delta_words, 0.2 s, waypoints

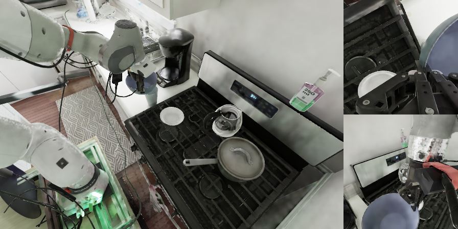R -150 568 607, -1 99 14, -14 -14 98, 6. Camera 793, 0 78 62, 100 0 0

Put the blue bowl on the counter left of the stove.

R left 31 down 5 away 95 ccw 15 close 6
